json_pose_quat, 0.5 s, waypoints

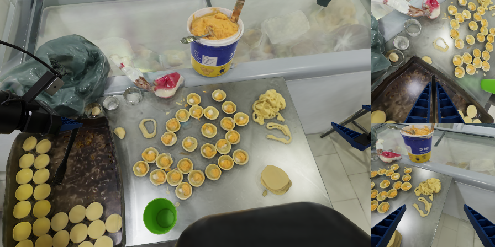R 337 -425 236, 75 27 -60, 35 -94 1, 101. L 437 287 192, 20 -52 -83, -68 -68 26, 9. Camera 143 28 755, 41 -6 -91, -14 -99 0
{"right": {"position": [0.337, -0.425, 0.236], "rotation": [0.076, -0.880, -0.160, -0.440], "gripper": 0.101}, "left": {"position": [0.437, 0.287, 0.192], "rotation": [0.217, 0.896, -0.335, 0.194], "gripper": 0.009}}

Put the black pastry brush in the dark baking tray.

{"left": {"position": [0.450, 0.309, 0.053], "rotation": [0.011, 0.970, -0.240, 0.016], "gripper": 0.000}}
